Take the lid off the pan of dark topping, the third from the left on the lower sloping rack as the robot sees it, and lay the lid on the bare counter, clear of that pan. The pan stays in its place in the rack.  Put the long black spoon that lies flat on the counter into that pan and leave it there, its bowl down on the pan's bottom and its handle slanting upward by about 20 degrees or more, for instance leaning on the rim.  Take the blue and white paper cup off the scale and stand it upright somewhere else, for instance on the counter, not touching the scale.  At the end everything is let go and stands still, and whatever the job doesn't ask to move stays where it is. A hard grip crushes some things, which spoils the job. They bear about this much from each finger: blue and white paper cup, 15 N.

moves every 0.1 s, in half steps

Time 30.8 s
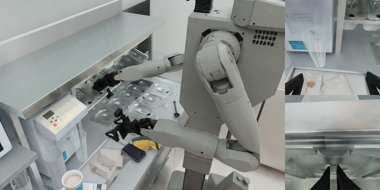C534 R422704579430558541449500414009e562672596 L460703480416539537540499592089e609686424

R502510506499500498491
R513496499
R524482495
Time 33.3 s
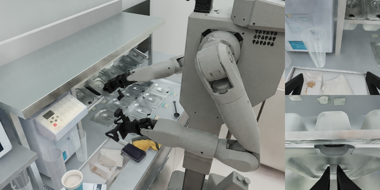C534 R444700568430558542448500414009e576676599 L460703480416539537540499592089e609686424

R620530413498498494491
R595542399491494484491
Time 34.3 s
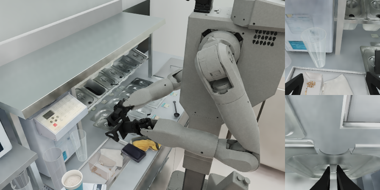C534 R448744531454585525453501412009e567686571 L460703480416539537540499592089e609686424

R409558489
R401540505
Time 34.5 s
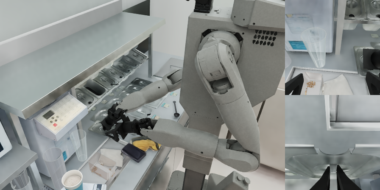C534 R440750530455586524453500412009e559683565 L460703480416539537540499592089e609686424

R400532514
R424528509
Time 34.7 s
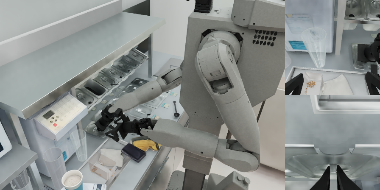C534 R430753533455586525452501412009e552680561 L460703480416539537540499592089e609686424

R445524503
R475530497
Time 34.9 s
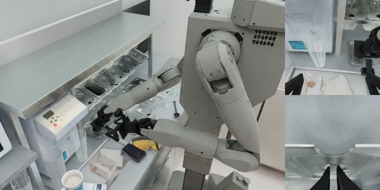C534 R425755533454585525452500412009e547677558 L460703480416539537540499592089e609686424

R490534497
R501524497499500498514
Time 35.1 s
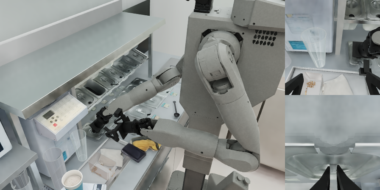C534 R424757533454585525452500412010e546677556 L460703480416539537540499592089e609686424

R507514497499500498511
R509512496499498496510
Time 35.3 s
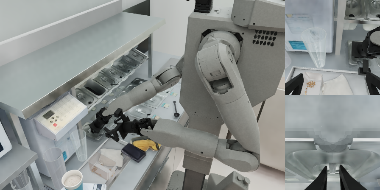C534 R423757533454585525452500412018e545677556 L460703480416539537540499592089e609686424

R508512499
R507510497
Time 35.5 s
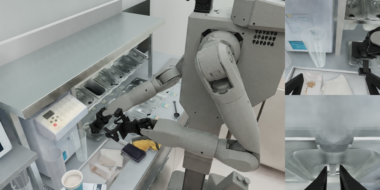C534 R424757533454585525453500412018e545677556 L460703480416539537540499592089e609686424

R508510499
R508508499
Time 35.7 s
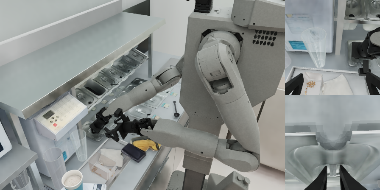C534 R424758533454585524453500412018e545677556 L460703480416539537540499592089e609686424

R504506500
R502504499
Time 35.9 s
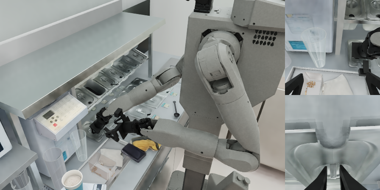C534 R424758533454586524453500412018e545677556 L460703480416539537540499592089e609686424

hold
hold
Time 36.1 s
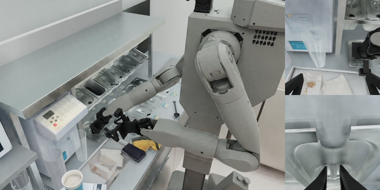C534 R424758533454586524453500412018e545677556 L460703480416539537540499592089e609686424

hold
R511476496
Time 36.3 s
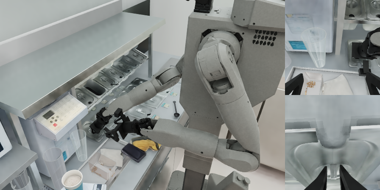C534 R424758533454586524453500412018e545677556 L460703480416539537540499592089e609686424

R522452489
R551434497495506498500
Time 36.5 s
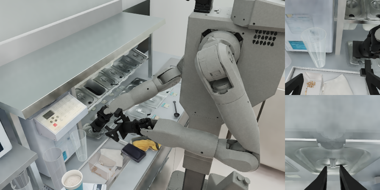C534 R427752531456586525453501412018e549678559 L460703480416539537540499592089e609686424

R577432508491512493500
R606438528484518487506
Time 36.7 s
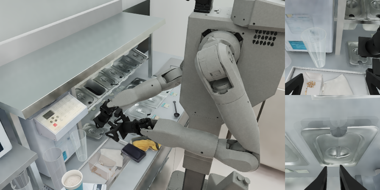C534 R432745531458588524450499414018e553680563 L460703480416539537540499592089e609686424

R626448540481522484506
R635462556478522483507
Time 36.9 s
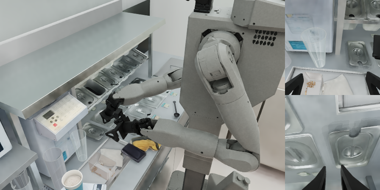C534 R447738536467592519441496419022e564685569 L460703480416539537540499592089e609686424

R635474562476522484505
R628492578474522484505
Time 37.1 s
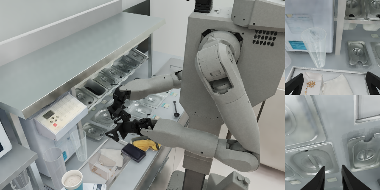C534 R460735542474596512435492424024e575687575 L460703480416539537540499592089e609686424

R626502589474522484500
R625508596475522486500
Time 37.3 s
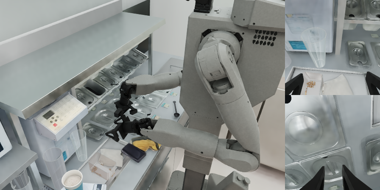C534 R471735551479598504429488431025e586688581 L460703480416539537540499592089e609686424

R625510596475520486500
R624510594472520485500e616478579
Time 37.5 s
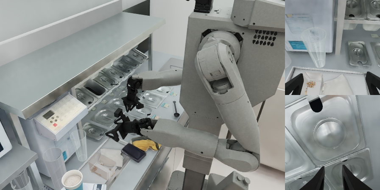C534 R483736560484599495424485437025e597687587 L460703480416539537540499592089e609686424

R623510593472520485500e614468579
R624506599475522486505
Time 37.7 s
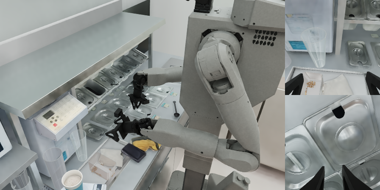C534 R493736568488598486419482444026e607684594 L460703480416539537540499592089e609686424

R628506604474524484505
R631512600474522484505
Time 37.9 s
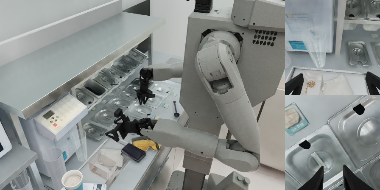C534 R505736578491597477414481453028e618680601 L460703480416539537540499592089e609686424

R627512591472520485500
R628510589474518484500e604430560
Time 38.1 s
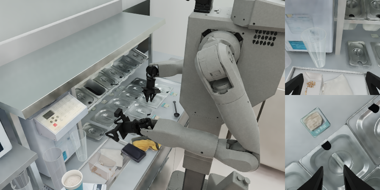C534 R516736586493594467410480461029e628674606 L460703480416539537540499592089e609686424

R627510591474520484500e597424558
R628512597474520483500
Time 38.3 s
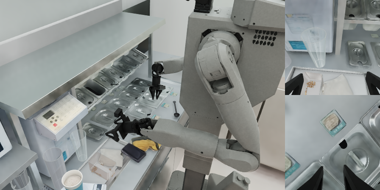C534 R527736594494591458407480469029e636667611 L460703480416539537540499592089e609686424

R633516600474520483500
R623532582472522479505
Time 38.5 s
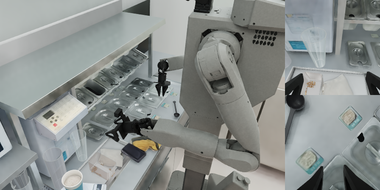C534 R536736602495588452405481476029e642662614 L460703480416539537540499592089e609686424

R613542562469524476505
R602556545466526475505
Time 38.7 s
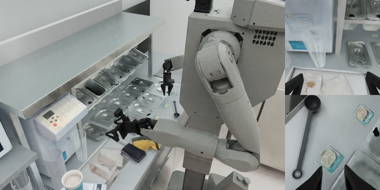C534 R549741609497580440401488489032e647657616 L460703480416539537540499592089e609686424

R593562538466524475500
R570552530473520481500
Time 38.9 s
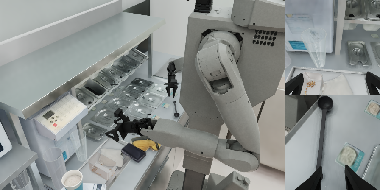C534 R558747613499572431400496498033e648657615 L460703480416539537540499592089e609686424

R548538522481516486500
R518516508489508494500e493498505
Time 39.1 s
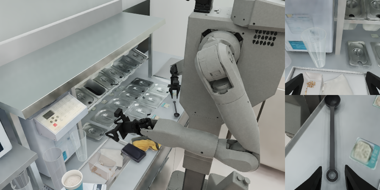C534 R563751614498568426400500503033e648658615 L460703480416539537540499592089e609686424

R502504506e495494509
R493496505
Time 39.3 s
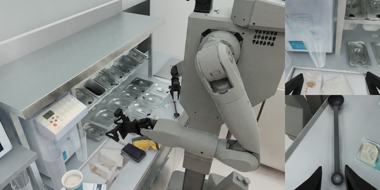C534 R564752613499566425400502502033e647658615 L460703480416539537540499592089e609686424

R489492509
R491494506
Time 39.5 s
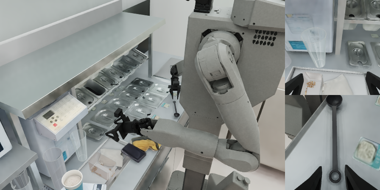C534 R563751614499567426400501502033e647658615 L460703480416539537540499592089e609686424

R494496502
R494496502
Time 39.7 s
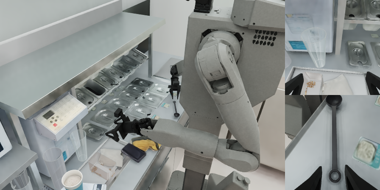C534 R563751614499567426400501503033e647658615 L460703480416539537540499592089e609686424

R496496501
hold
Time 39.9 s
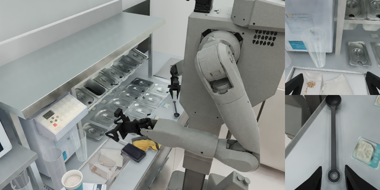C534 R563751614499567426400501502033e647658616 L460703480416539537540499592089e609686424

hold
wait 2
R500514485500500500495
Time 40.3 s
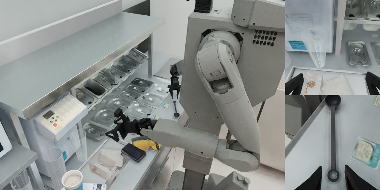C534 R563751614498567426400500503033e647658615 L460703480416539537540499592089e609686424

R498526468500500500495
R500532461500500500492
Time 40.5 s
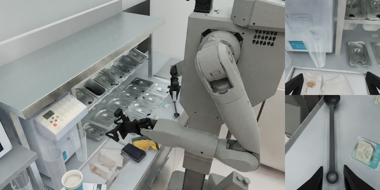C534 R562753612498568426400500503029e647659614 L460703480416539537540499592089e609686424

R500534457498500501495
R502530467
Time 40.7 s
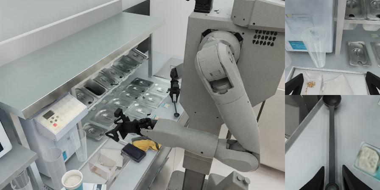C534 R562756608498567426400500503026e647661612 L460703480416539537540499592089e609686424

R501526476
R501516487499500498474
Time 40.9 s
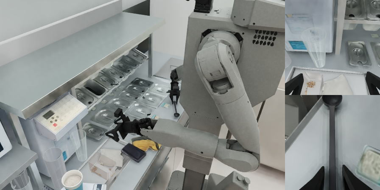C534 R562758606498567426400500502019e647662611 L460703480416539537540499592089e609686424

R500508494499500498474
R495502498500500500488
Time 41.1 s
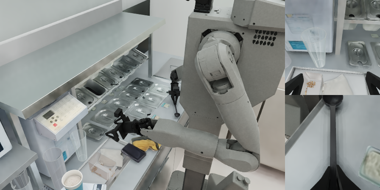C534 R563758606499567426400501502008e647663611 L460703480416539537540499592089e609686424

R495502498501502502492
R495502498501502502492
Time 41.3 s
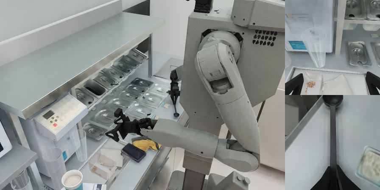C534 R562758606498567426400500502008e647663611 L460703480416539537540499592089e609686424

R503504497499500498492
R502484499
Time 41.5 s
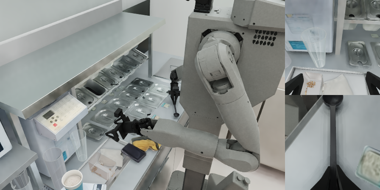C534 R562758606498567426400500503008e647662611 L460703480416539537540499592089e609686424

R501464497
R501454497
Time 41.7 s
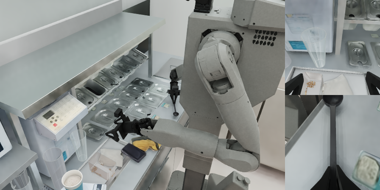C534 R561754605498567426400500503008e648661612 L460703480416539537540499592089e609686424

R507456506
R508476503
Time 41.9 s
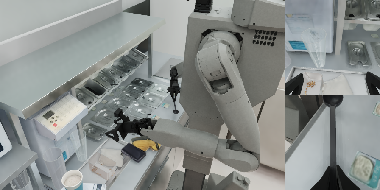C534 R561751606497567426400500503008e649659613 L460703480416539537540499592089e609686424

R508492499
R508500499
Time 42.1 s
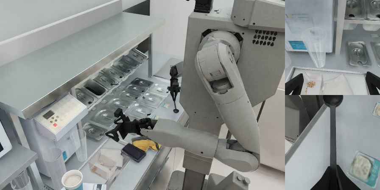C534 R561750606498568426400500503008e649658614 L460703480416539537540499592089e609686424

R507500497
R506500498
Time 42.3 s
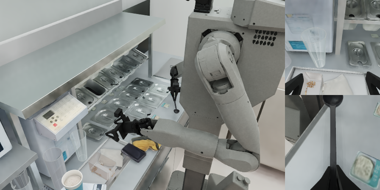C534 R561750606498567426400500503008e650658614 L460703480416539537540499592089e609686424

hold
hold
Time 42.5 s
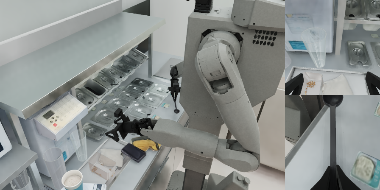C534 R562750606498567426400500503008e650658614 L460703480416539537540499592089e609686424

hold
R483482494504502509492
R465464488506506519492
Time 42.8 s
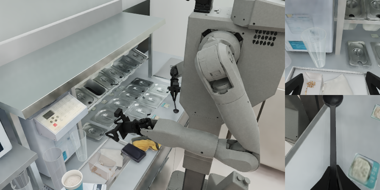C534 R559748605494568427400496504008e651657614 L460703480416539537540499592089e609686424

R440436479509510533492
R427420473512512540492
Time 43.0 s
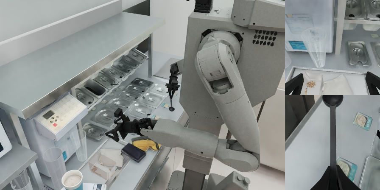C534 R551741604482569430402482508008e654655613 L460703480416539537540499592089e609686424

R419408464512514547492
R418406457512514547492
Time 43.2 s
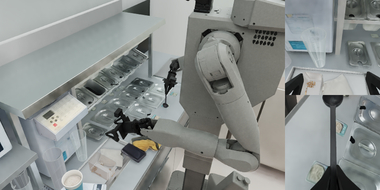C534 R542730602466568435407465512008e658655611 L460703480416539537540499592089e609686424

R417408454510514548492
R412410453511514549492
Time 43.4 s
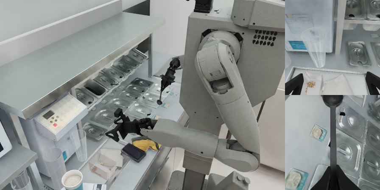C534 R533721598452564440415449514008e661657606 L460703480416539537540499592089e609686424

R406410458515518548492
R398408461517522547492
